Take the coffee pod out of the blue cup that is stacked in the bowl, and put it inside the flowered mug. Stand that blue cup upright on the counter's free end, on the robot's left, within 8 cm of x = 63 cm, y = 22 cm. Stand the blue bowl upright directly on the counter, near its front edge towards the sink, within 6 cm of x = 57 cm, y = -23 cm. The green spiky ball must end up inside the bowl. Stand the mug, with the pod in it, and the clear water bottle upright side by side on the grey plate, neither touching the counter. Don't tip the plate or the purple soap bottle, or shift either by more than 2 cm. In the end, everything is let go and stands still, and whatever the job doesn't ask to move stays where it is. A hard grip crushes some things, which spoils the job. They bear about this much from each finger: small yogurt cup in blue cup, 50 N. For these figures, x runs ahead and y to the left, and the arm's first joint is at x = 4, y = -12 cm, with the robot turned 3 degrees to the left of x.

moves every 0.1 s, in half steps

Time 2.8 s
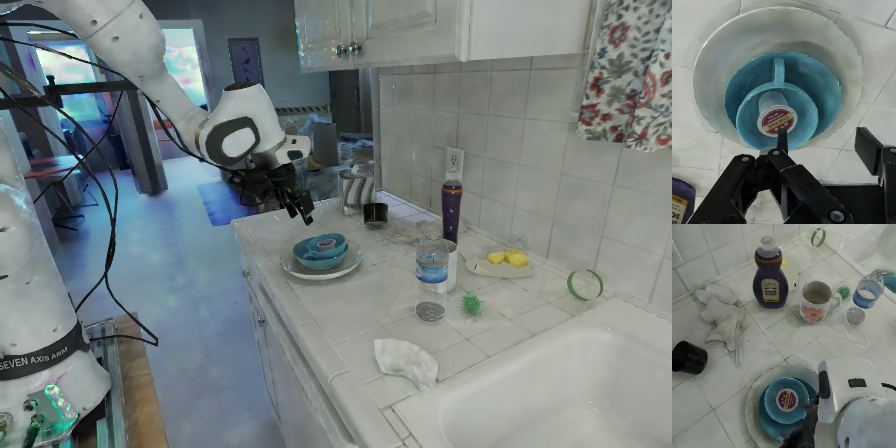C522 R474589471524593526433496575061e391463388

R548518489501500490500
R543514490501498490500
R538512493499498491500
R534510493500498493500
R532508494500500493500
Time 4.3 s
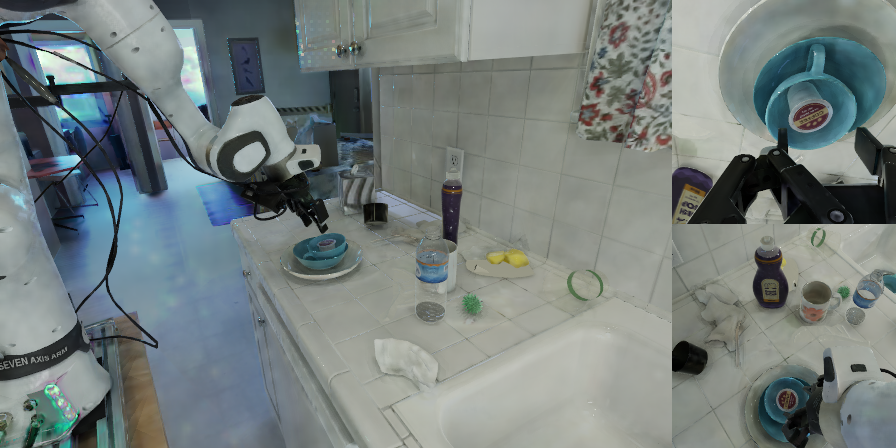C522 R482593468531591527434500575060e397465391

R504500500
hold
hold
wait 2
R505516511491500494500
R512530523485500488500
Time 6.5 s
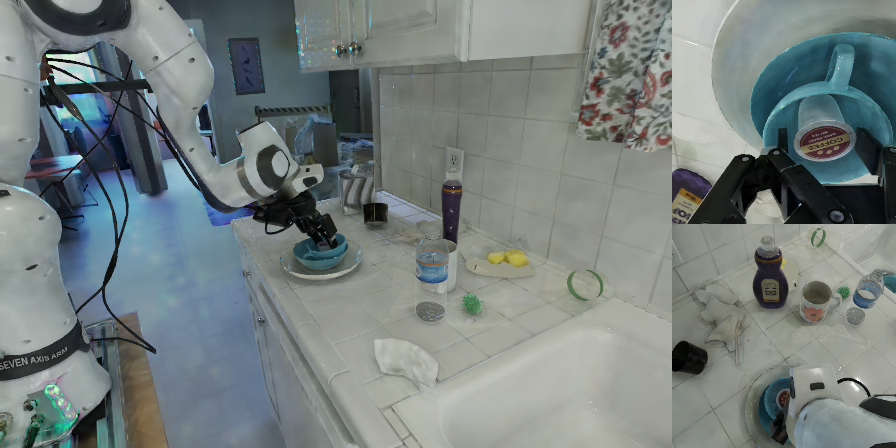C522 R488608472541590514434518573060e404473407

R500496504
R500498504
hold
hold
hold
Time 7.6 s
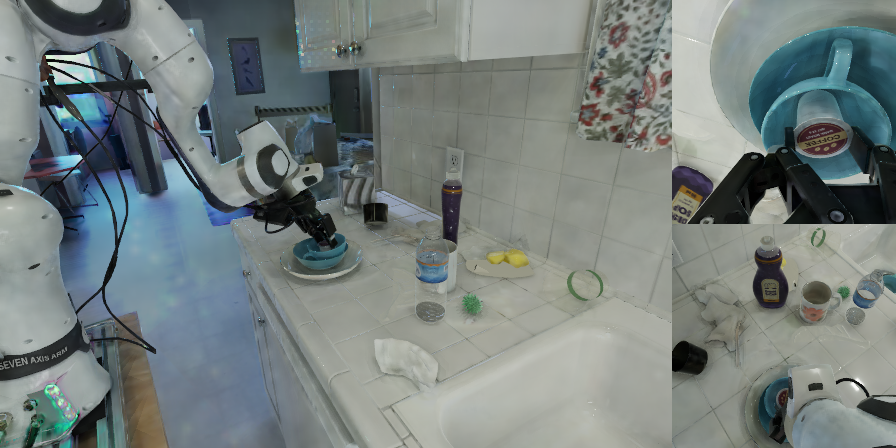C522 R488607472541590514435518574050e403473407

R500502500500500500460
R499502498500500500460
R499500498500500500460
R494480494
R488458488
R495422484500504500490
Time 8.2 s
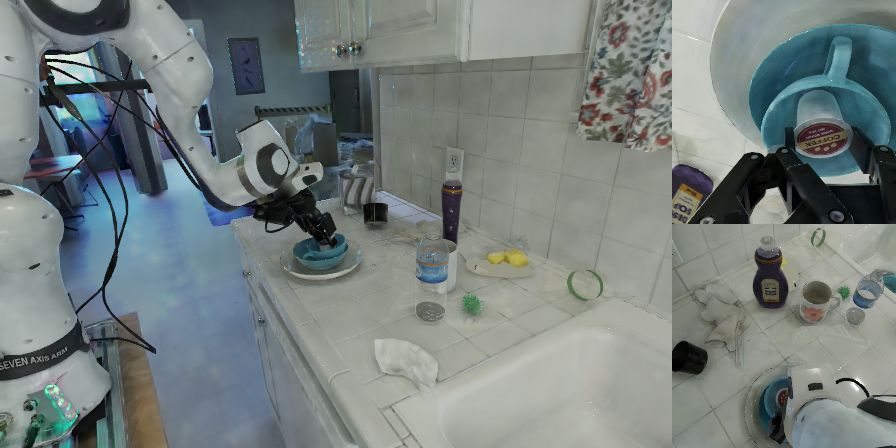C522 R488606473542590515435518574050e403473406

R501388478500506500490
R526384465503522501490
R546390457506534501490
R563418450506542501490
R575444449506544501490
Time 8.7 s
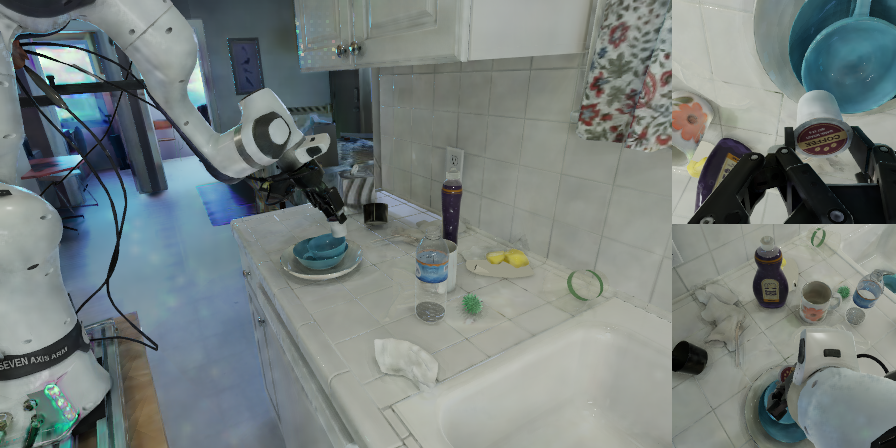C522 R497588468546588511448516584050e399468398

R567468456504540502490
R570480461504538502490
R577486464504540502490
R573490469504538502490
R581492467504538502490
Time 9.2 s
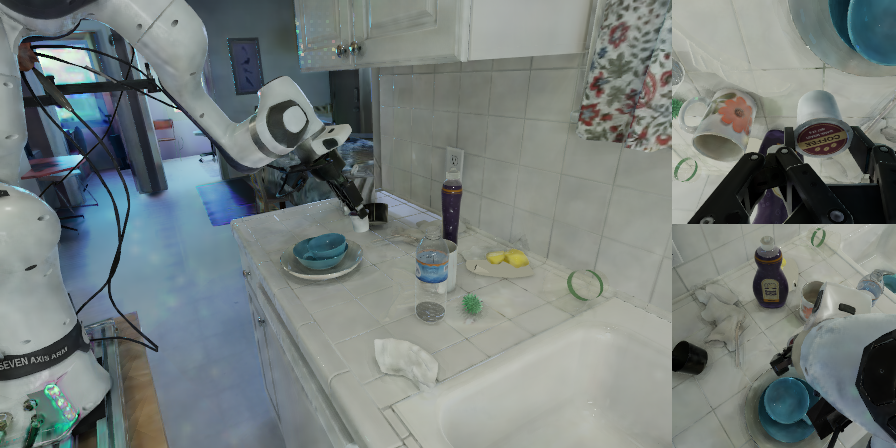C522 R511583462549587504469513594050e401469399

R584494465506540501490
R578496466504538502490
R581498464504540502490
R582500461506542501490
R573500467506536501490
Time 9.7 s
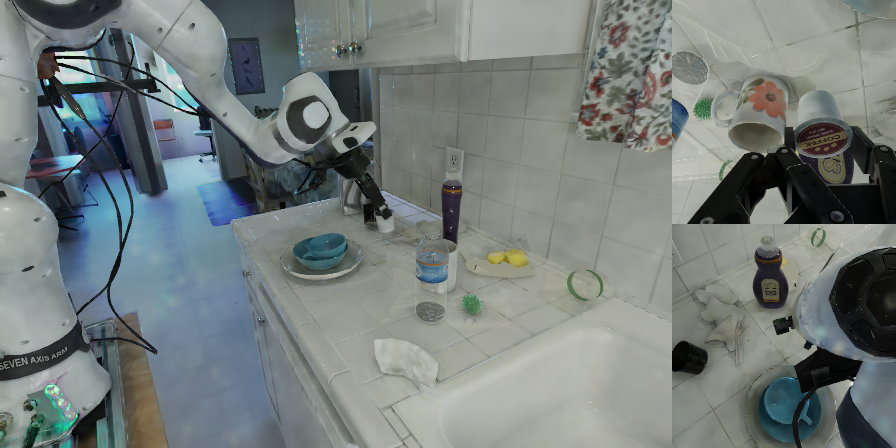C522 R526582455550586496492509599050e406473403

R575502461506538501490
R577504457506542501490
R566504462504538502490
R566504462505538504490
R561506462505536504490
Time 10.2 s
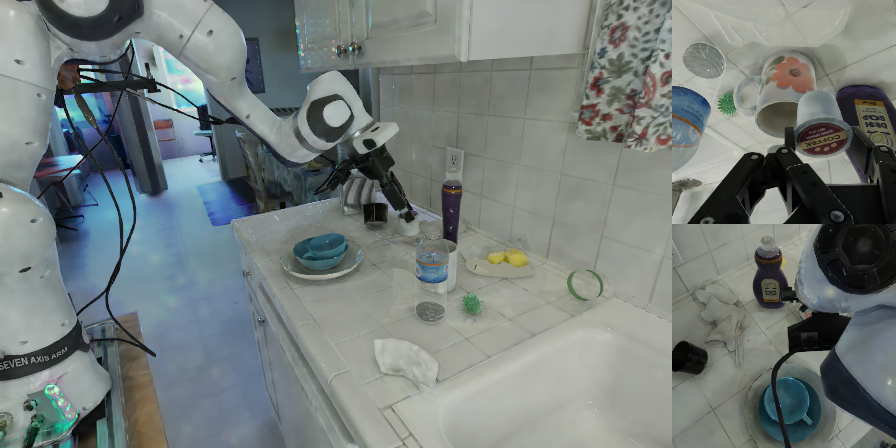C522 R539581448550586488514505599050e411477407

R557506463505534504490
R545506470504526502490
R535508474505524504490
R526508477505522504490
R521506477503522505490
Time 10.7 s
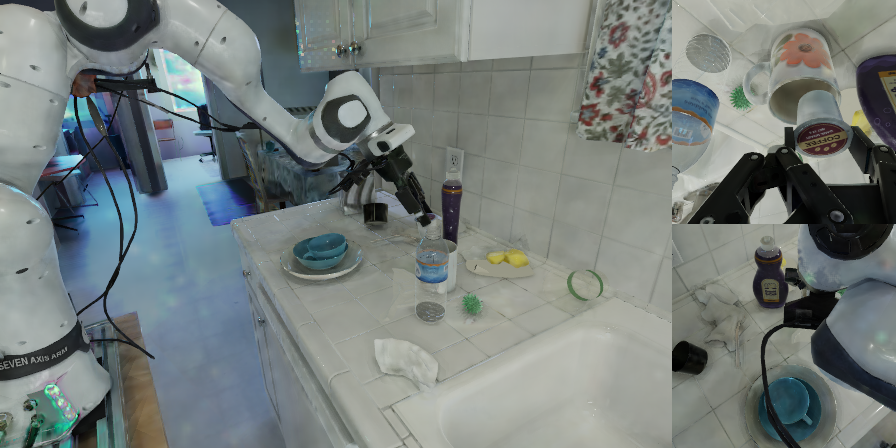C522 R547582443549585483529502596050e416481409

R520504478503520505490
R516504481503518505490
R515506482503516505490
R512506481503514505490
R512506481503514505490
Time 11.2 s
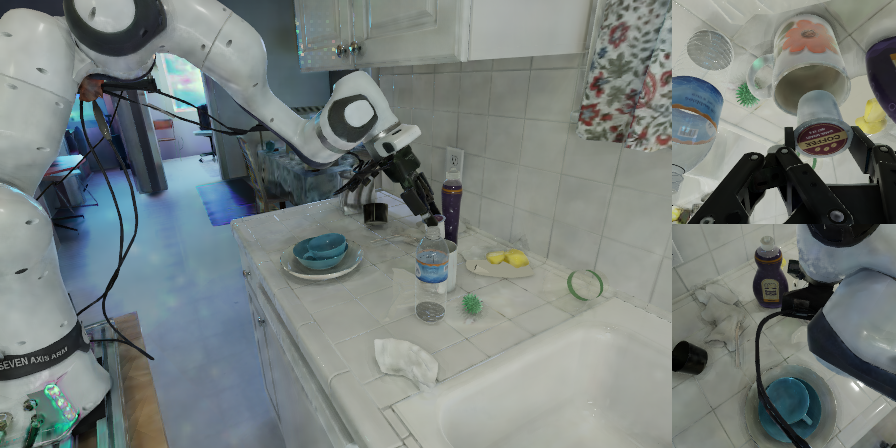C522 R550582440549585481537500593050e417483410

R508506483502512508490
R504506488502510508490
R500504493502506508490
R497504495501504506490
R495506496501504506490
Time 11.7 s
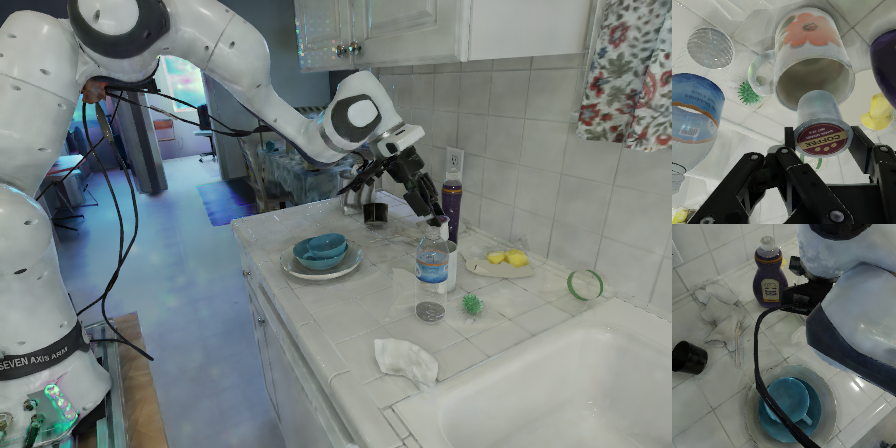C522 R551582439548585480539500592050e418484411

R494506494501504506490
R495504496501504506490
hold
hold
hold
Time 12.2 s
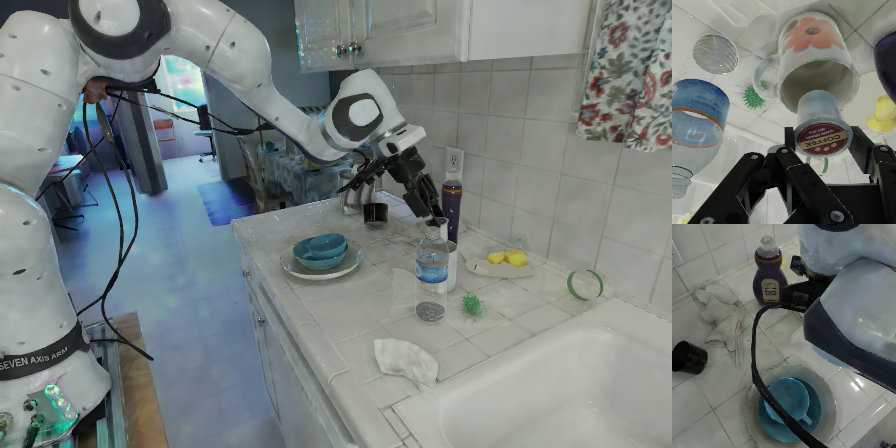C522 R551583438546586479542500591050e419484411

hold
hold
hold
hold
R506518501
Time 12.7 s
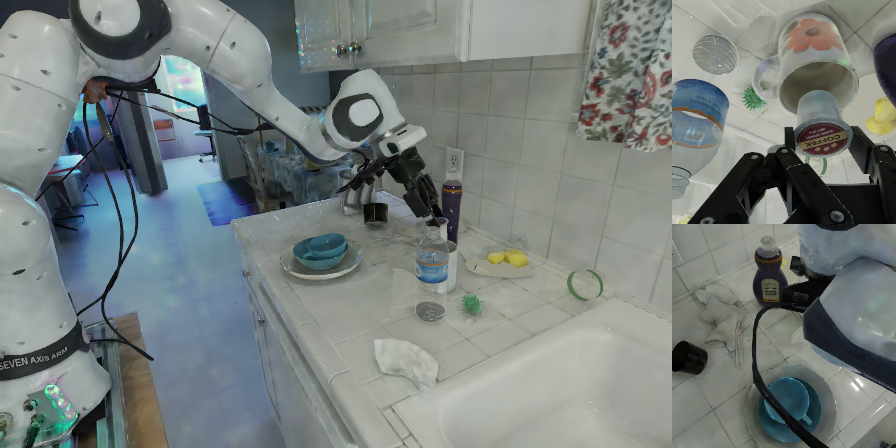C522 R551583439545587479541500591050e419485411

R510536505
R512536504
R512540504
R512538504
R511534507
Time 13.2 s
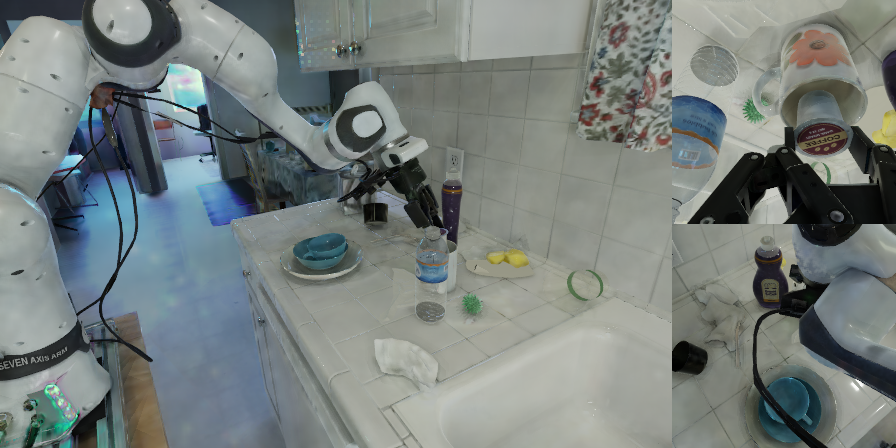C522 R551590438543587478542503591050e421487412

R511530507
R511518507504498495490
R509516506504498495490
R509514506504500495490
R506514506503500493490
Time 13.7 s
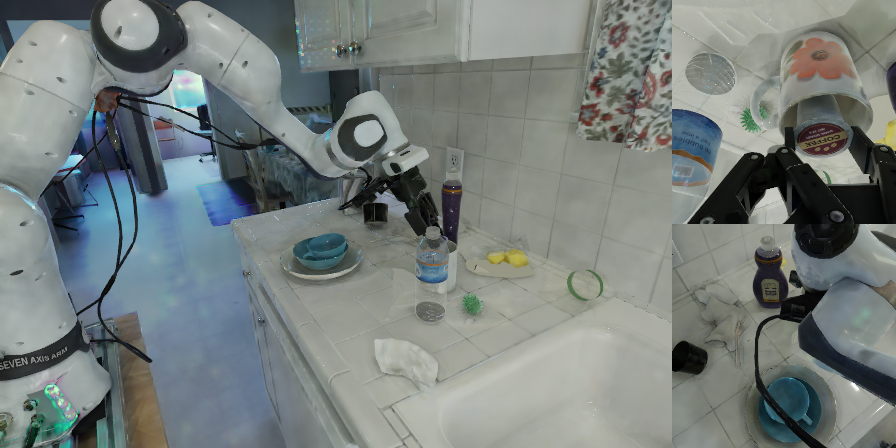C522 R551594438543588478541503591050e422489413

R506518506503500493490
R506516506503500493490
R506512506504500495490
R506506506504500495490
R505502504504500495490
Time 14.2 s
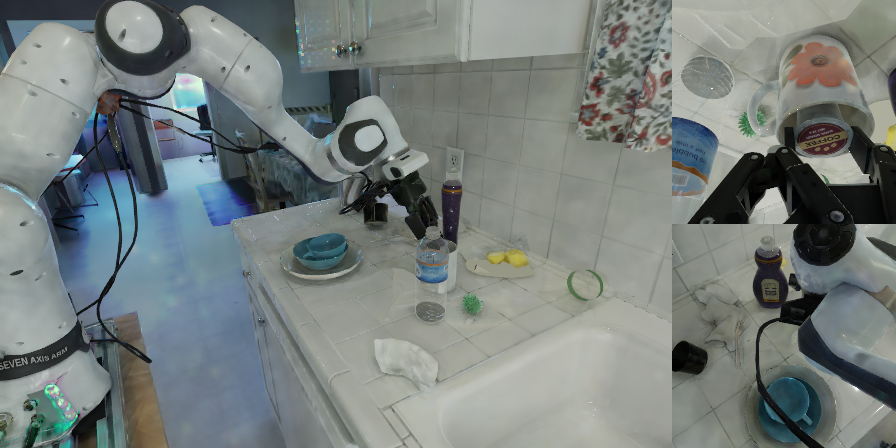C522 R551596439543587478540503591050e423490414

R505502504504500495490
R505502504504500495490
R505502504504500495490
R502502503504502495490
hold
hold
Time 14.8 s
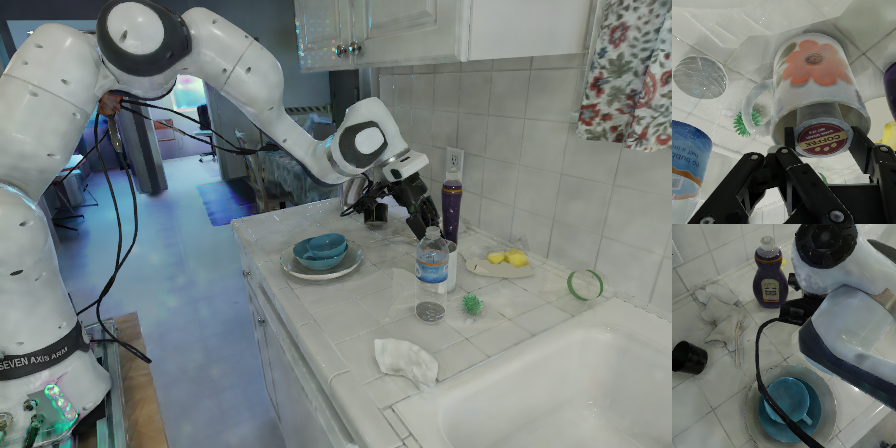C522 R552596440545587479541501591050e423491414

R496500498
R496500498
R495500496
R496498498
R496498498
R496496498
R496496498
R496496498
R496496498
R496496498
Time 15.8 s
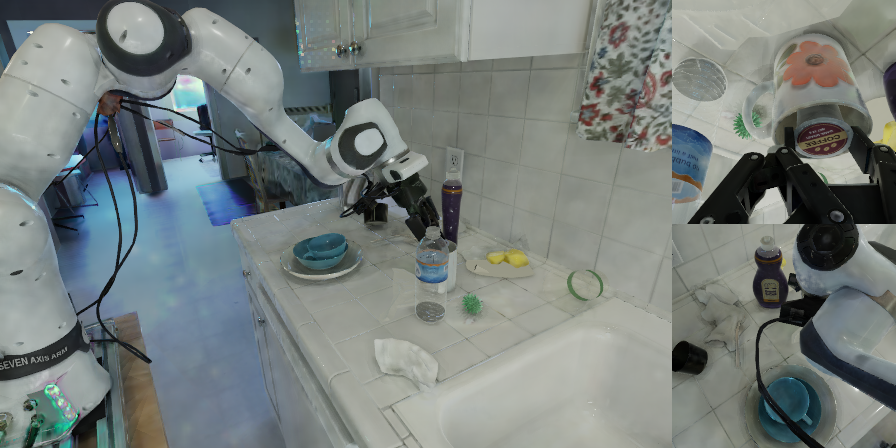C522 R552597439545587480541500591050e423491414

R496496498
R497498499
R499498498
hold
hold
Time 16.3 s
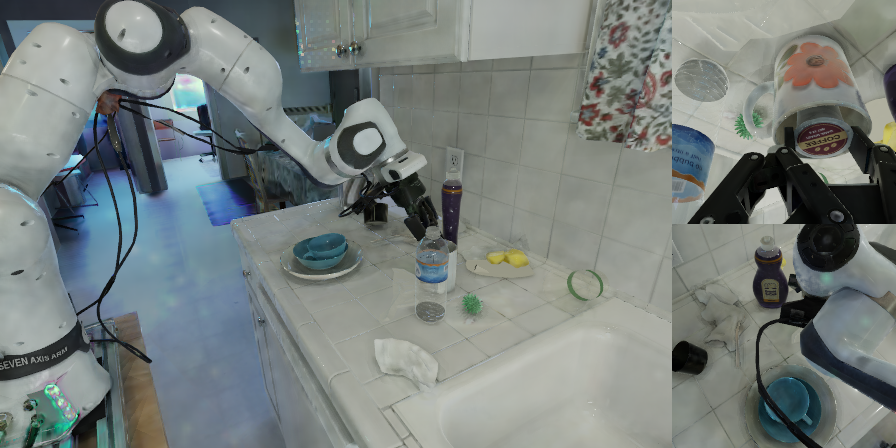C522 R551596439545587479541500591050e423490414

R502498499500500500514
hold
hold
R500502500500500500496
R498506501498500501488
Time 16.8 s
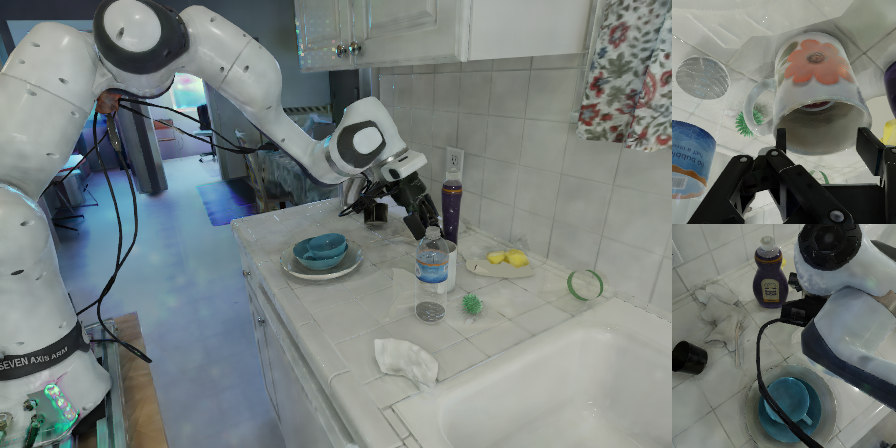C522 R552596439546587479541500591057e423490414

R499504503500500500490
R499506503
R500504504
R502502503
R502502503
R502502503
R502502503
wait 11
R493482500
R484466501
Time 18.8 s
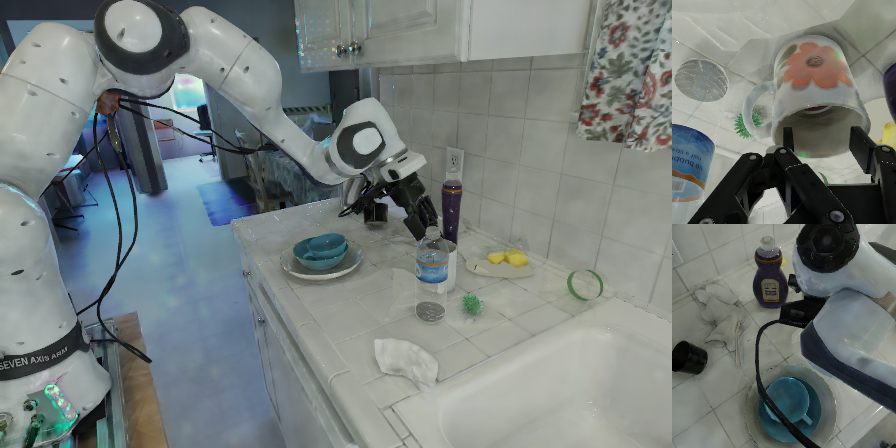C522 R551596440545587479541500591052e422490414

R469440507
R453418512
R430422524497494507500
R411438534495488515500
R404458535494484518500
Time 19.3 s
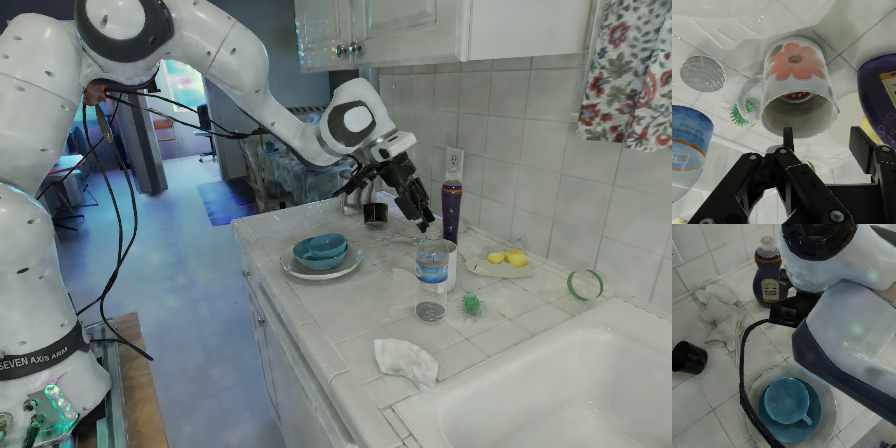C522 R546586446545587480539501592052e417485413

R398480537494480520493
R395496536494476520493
R393506536494476520494
R389508533494476520500
R388508532494476520500
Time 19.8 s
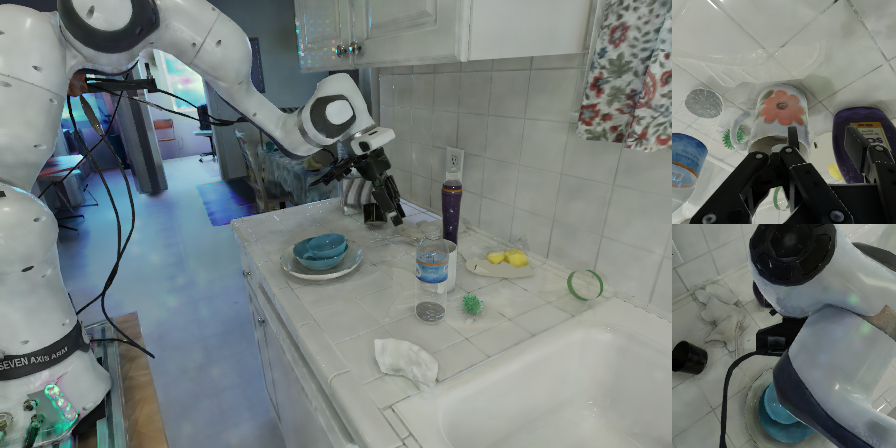C522 R531587456539590483527507596045e412481412

R388506532494476520500
R390504530494476520491
R390504530494476520491
R391504532494476520493
R393504536495474522500
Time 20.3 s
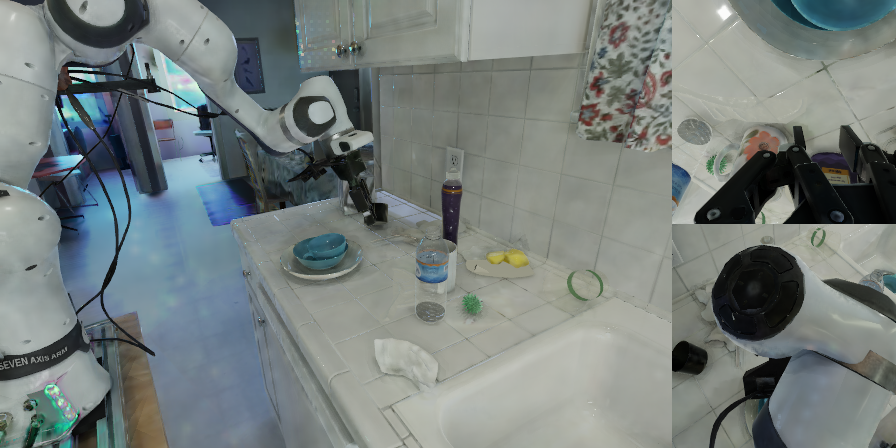C522 R515590466532593484514512598036e408478412

R395506539495474522500
R396506541495476522500
R395508543496476524491
R396508545496476524491
R401506542498478523493
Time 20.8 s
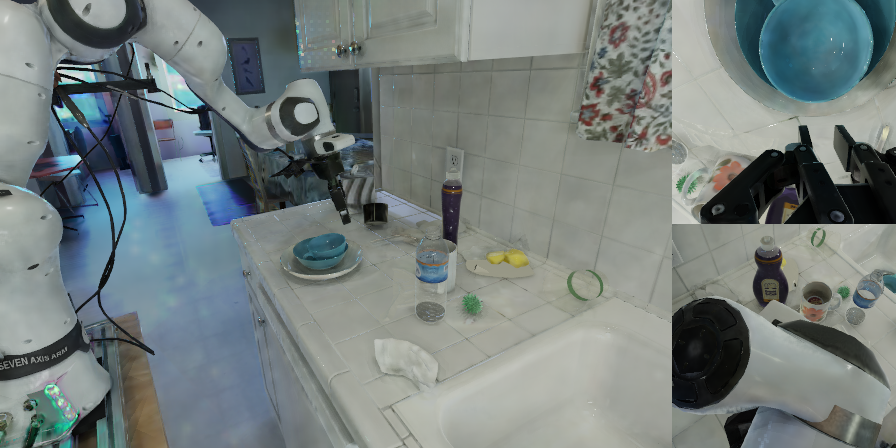C522 R500593476525596484498517599026e405477413

R424500528497482518500
R435498524499486517500
R443496519498486515500
R448496518499488514500
R452496518498488513500
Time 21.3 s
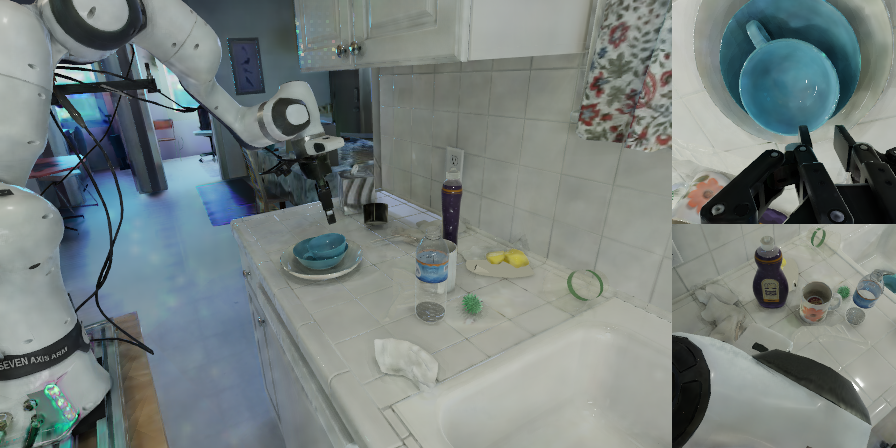C522 R491594482520597485489518598026e404477414

R457496515498490513500
R462494511500492512500
R467494511499492510500
R469496510499494510500
R468496508499494510500
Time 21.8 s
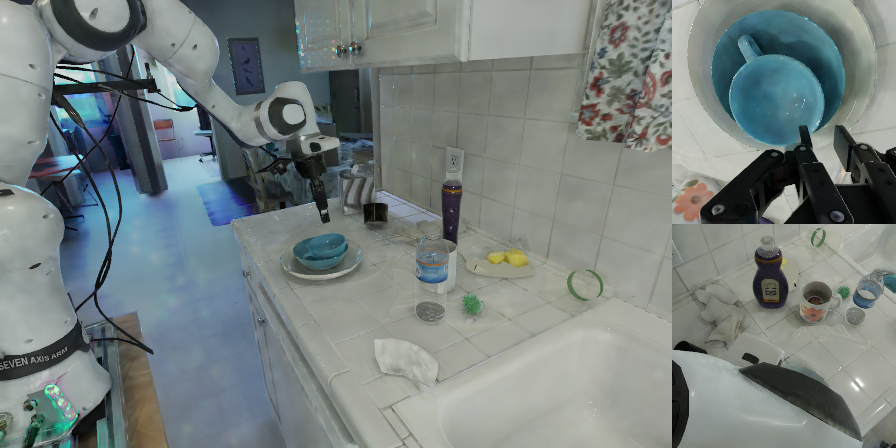C522 R487595484518597485486518597026e403477414

R469498510499494510500
R474498507499494510500
R479496504499496510500
R482496502500496507500
R486496499500496507500
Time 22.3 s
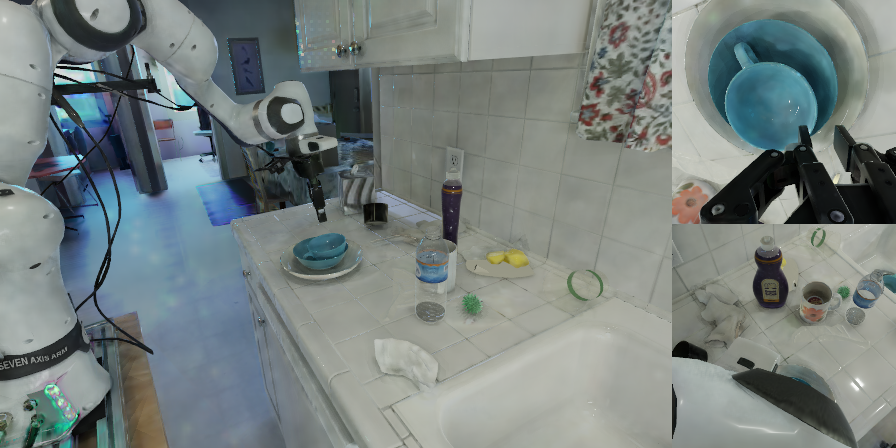C522 R485595485517597485484518597026e403477414

R486498499500496507500
R486498499500496507500
R488498500
R493496500
R494496499
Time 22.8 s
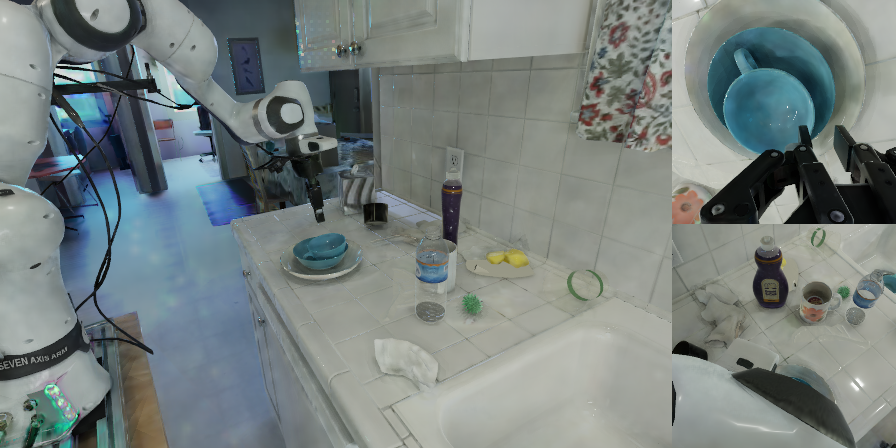C522 R483595486514598485482518597026e403477414

R498498497
R500498496
R501498497
R501498497
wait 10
R503518498
R509536499
R510550496
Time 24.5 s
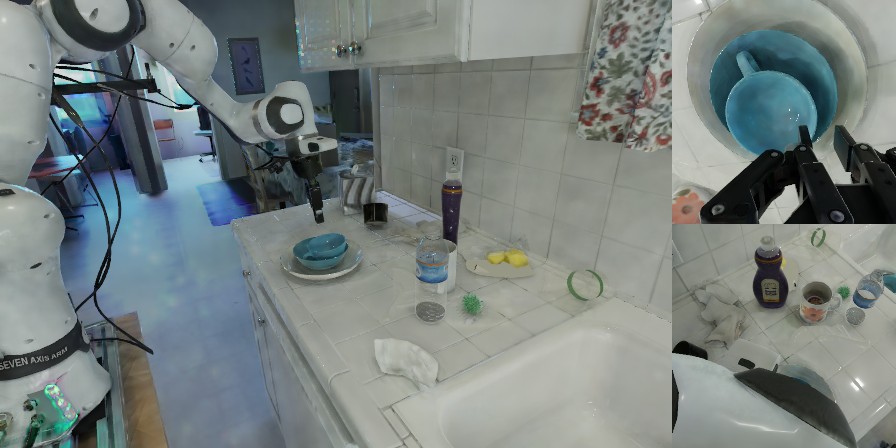C522 R483596485514598484482518597026e403478415

R513556499
R515556502
R517550504
R516538507
R516532507
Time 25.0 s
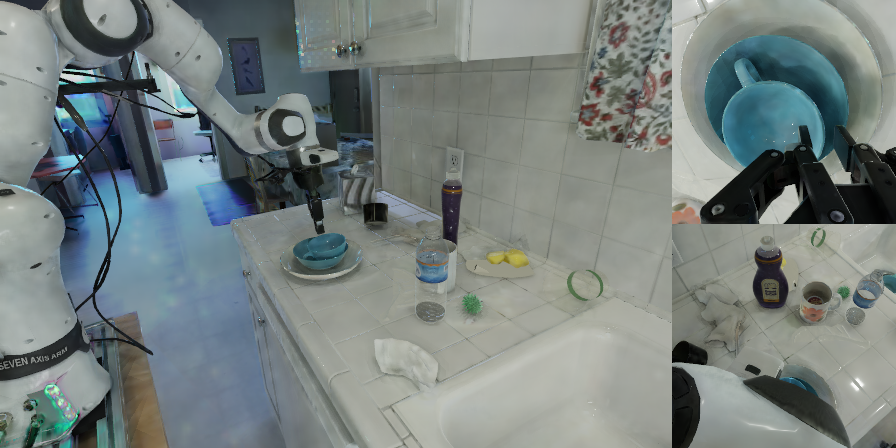C522 R483602483513598483482520596026e404480417

R516530507
R516532507
R515534505
R515532505
R516526507
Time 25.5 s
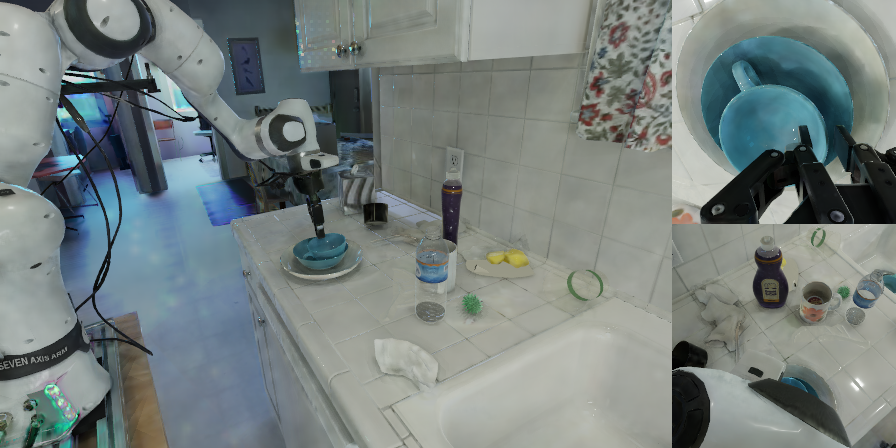C522 R483605482513598483482520596026e405480417

R515522509
R515518509
R515516509
R515516509505500497474
R515518509505500497474
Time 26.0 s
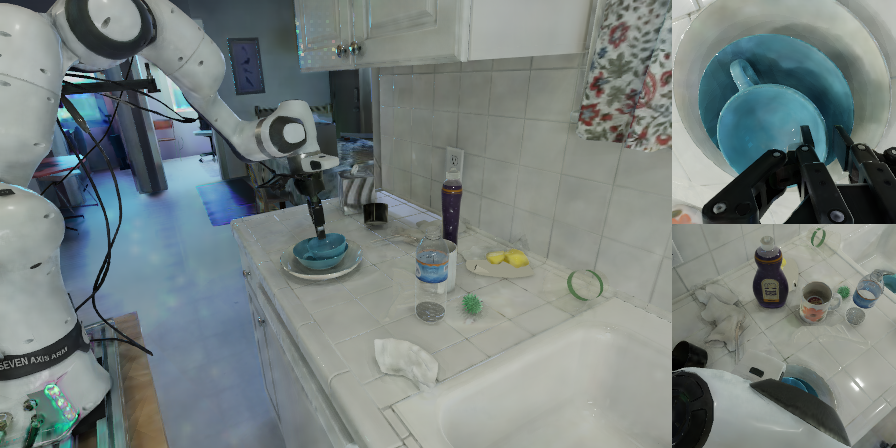C522 R483606482514598483482519596019e405481418

R511516507503500498477
R506512506502500499487
R501506506
R500506504
R500506504
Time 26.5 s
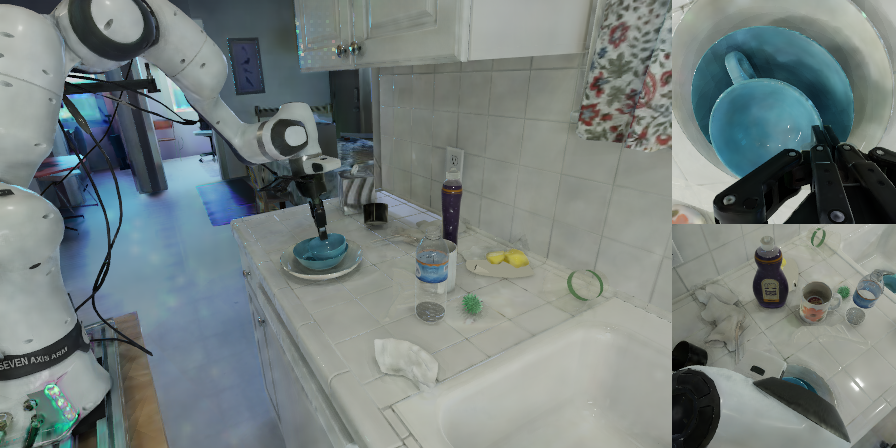C522 R485607483514598484482518597004e405481418

R500506504
R500506504
R500506504
R494486499
R489466493
R483432506
R478400518
R466398540498500504496
R456408558496500505496
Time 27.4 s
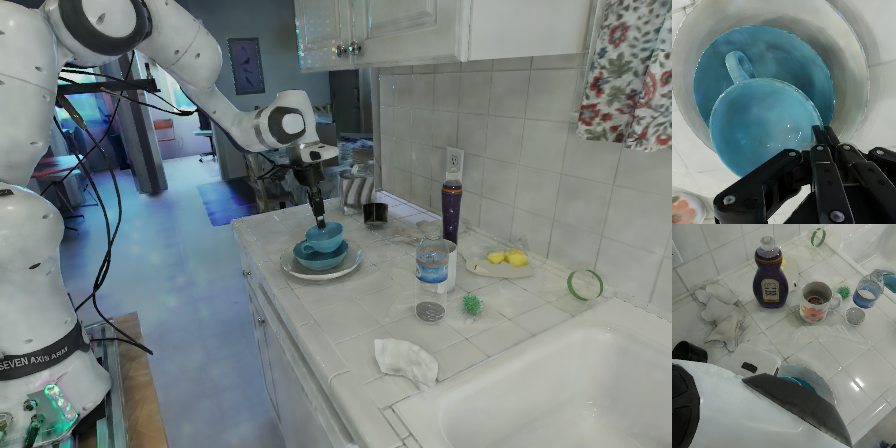C522 R483598487514598487481516597004e404479416

R451430570494502506496
R451456580493502507496
R453474583493504507496
R457486587491504505496
R461494590491506505496
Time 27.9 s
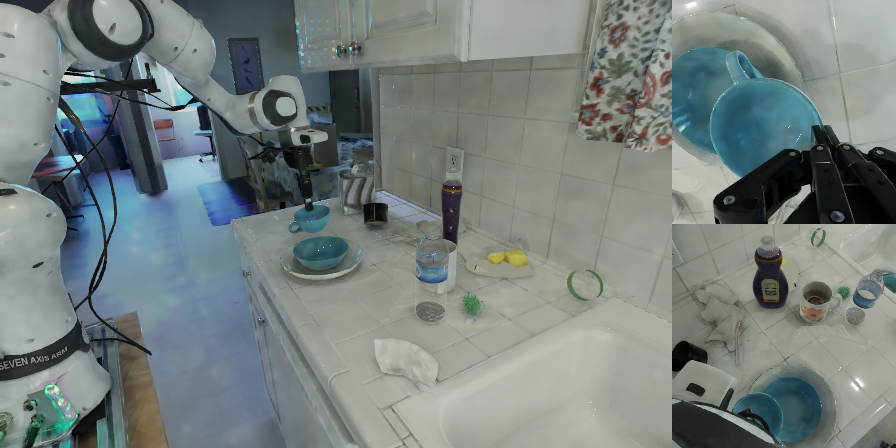C522 R474592502511599487479515597004e402481420

R462498591491506505496
R461500592493506504496
R460504591493504504496
R456506588493504504496
R455508587491504505496
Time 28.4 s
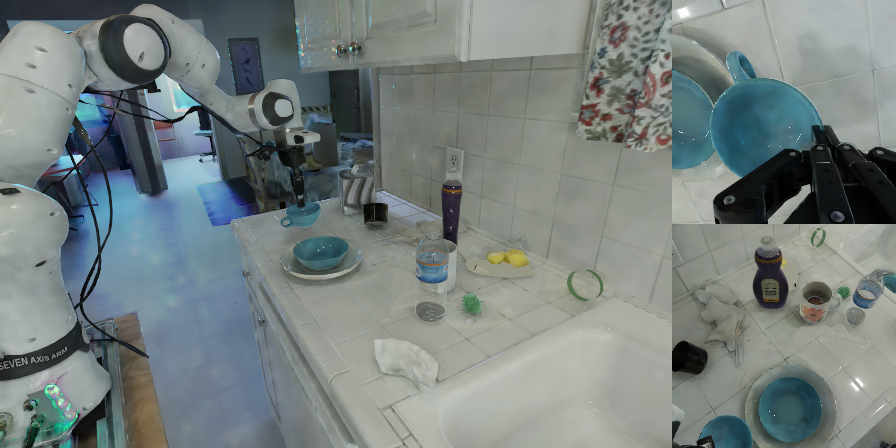C522 R466595518507599486478515596004e403491429

R453516583491506505496
R452524579491506505496
R454526571492506502496
R468518550493504500496
R477520531493504500496
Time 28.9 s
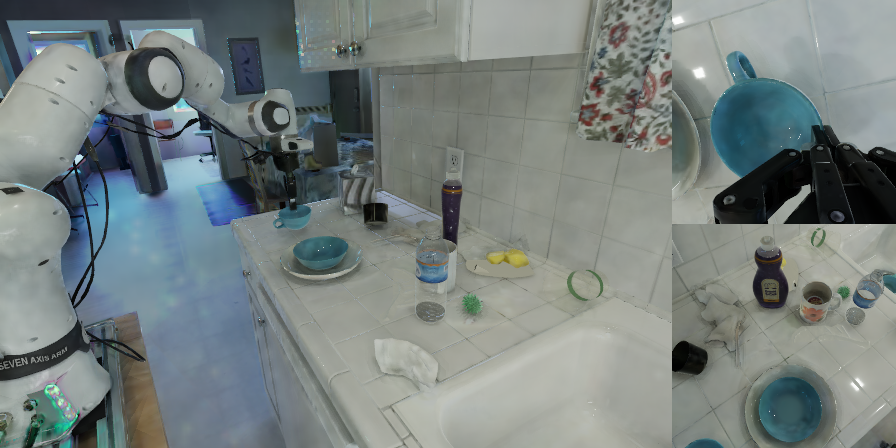C522 R459602530504599485478516596004e404501437

R483520515493504500496
R484520505493504500496
R485516502494504499496
R487512501494504499496
R488506503
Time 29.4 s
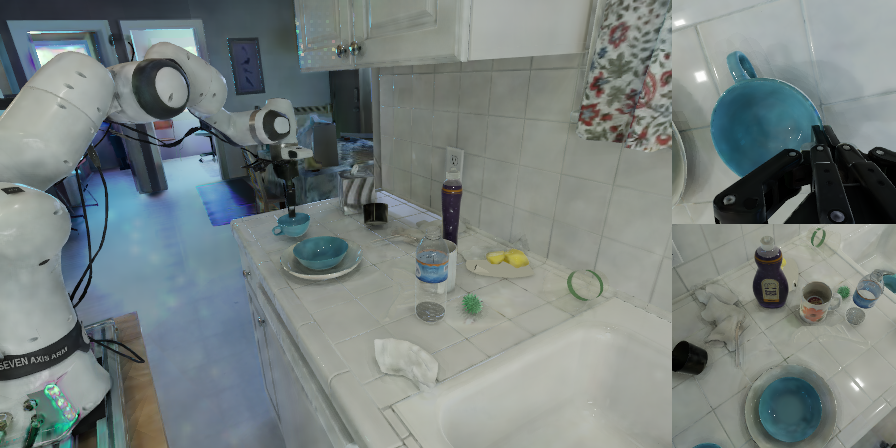C522 R457608531503598483478518596004e404505439

R490504504
R491504505
R491504505
R490510504
R490510504
R490508504
R490508504
R490508504
R490508504
R490508504
R490508504
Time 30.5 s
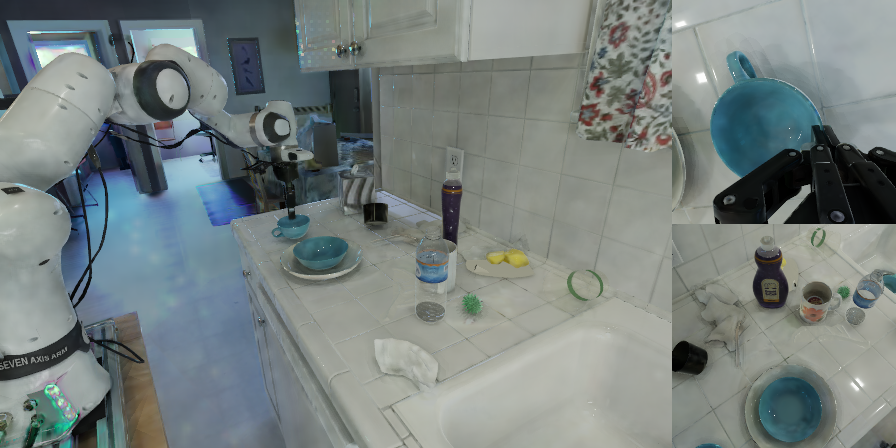C522 R457609530503598482478518596004e404506440

R490508504
R490508504499504498522
R492508502499504498522
R492506502499502498521
R496498500499502498511
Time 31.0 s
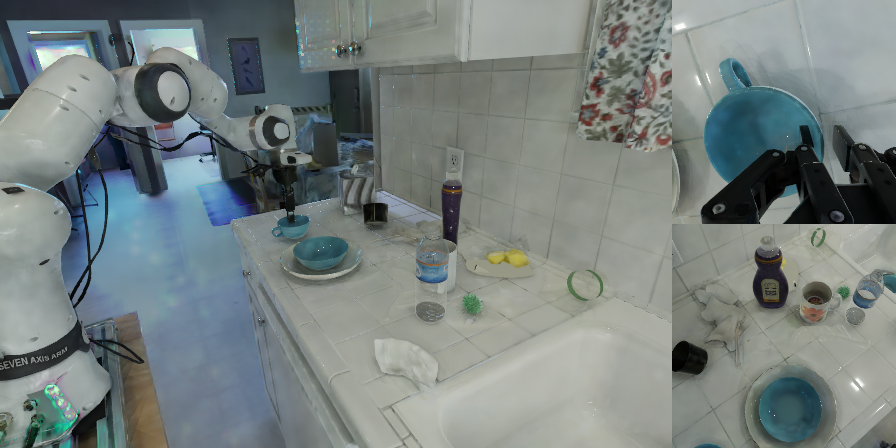C522 R456612531502598482479518596026e404507440

R500488500
R504484500
R508484498
R505486497
R501488494
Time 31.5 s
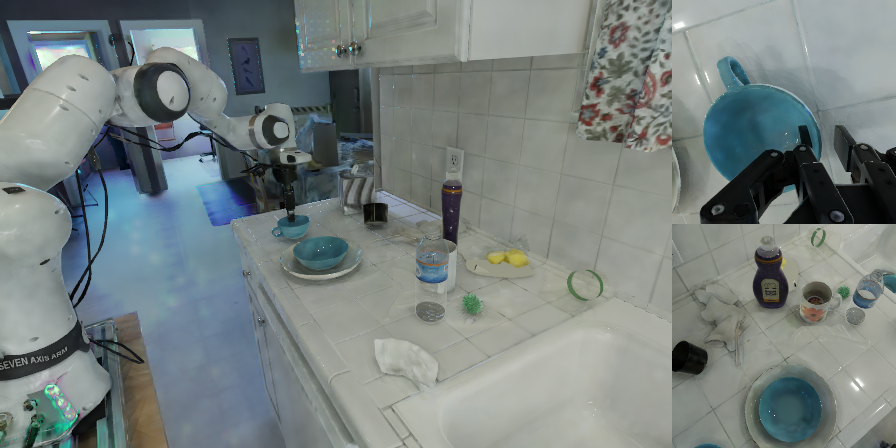C522 R457611531503598482480518596027e404507440

R497492495
R495496496
R494500494
R496502493
R496502493
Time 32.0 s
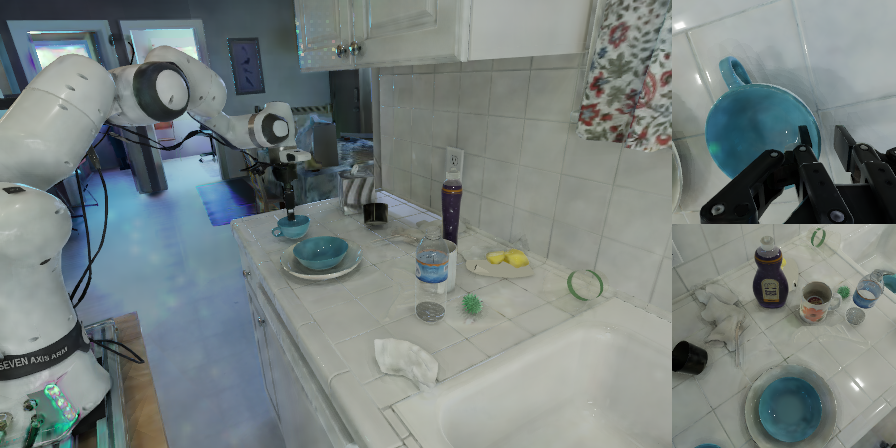C522 R456610531503598482480518596027e404506440

R499500494
hold
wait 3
R495480496
R491458494
R495424491499496498500
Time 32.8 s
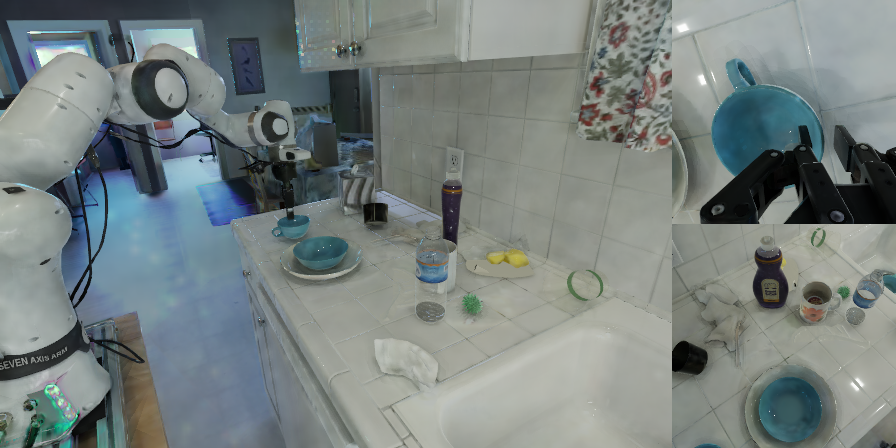C522 R456608531503598482481519596027e403505439

R500398488496494498500
R514410461492488495500
R527434437489484493500
R534462422486480492500
R532490407485478491500
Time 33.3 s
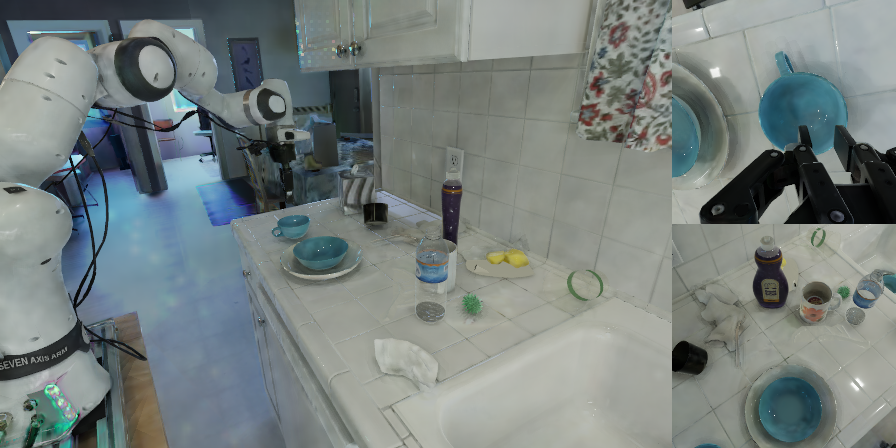C522 R458594523505597478475523594027e402496435

R528506401483478492500
R527512399485476491500
R532514403486474490500
R537514407488474488500
R537512416488474488500
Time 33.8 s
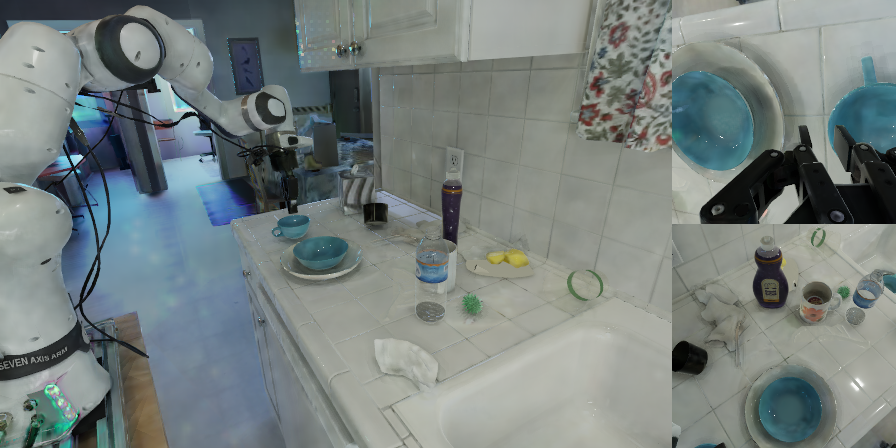C522 R463596504510594467465534587027e400489429

R529508440494478490500
R528508454495480491500
R528508466496480490500
R532508471496482490500
R532508476496482490500
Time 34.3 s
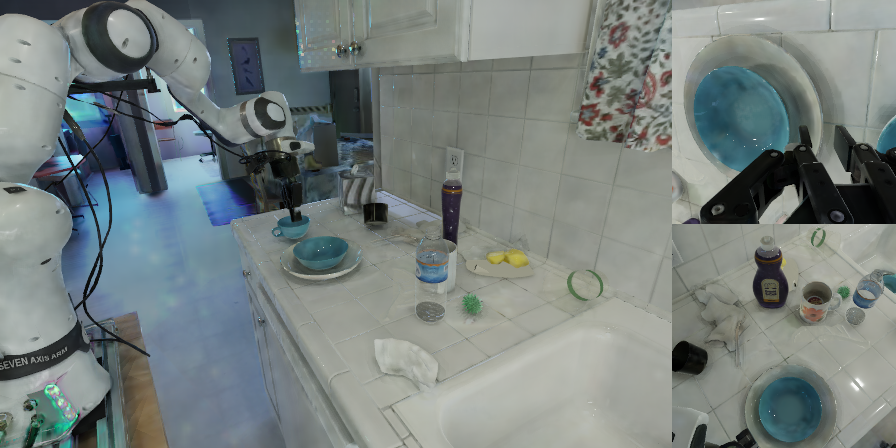C522 R466598494515591463459540582027e399485426

R529508482499484491500
R526506489499486491500
R525504494500486493500
R526502496500486493500
R526502496500486493500
